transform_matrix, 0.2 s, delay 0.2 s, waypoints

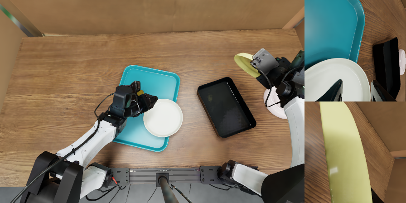R 398 -390 225, 76 -15 -63, 43 -61 66, 14. L 311 43 108, 47 -68 -57, 5 -62 78, 31. Camera 66 36 788, 33 1 -94, -2 -100 -2
right matrix: 0.486 0.432 0.760 0.398 0.775 -0.614 -0.147 -0.390 0.403 0.661 -0.633 0.225; gripper: 0.014
left matrix: 0.879 0.048 0.474 0.311 0.397 -0.622 -0.675 0.043 0.262 0.782 -0.566 0.108; gripper: 0.031

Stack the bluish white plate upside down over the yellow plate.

right matrix: 0.460 0.370 0.807 0.367 0.845 -0.463 -0.269 -0.449 0.274 0.806 -0.525 0.225; gripper: 0.000
left matrix: 0.888 0.230 0.399 0.271 0.440 -0.680 -0.587 0.064 0.137 0.696 -0.705 0.098
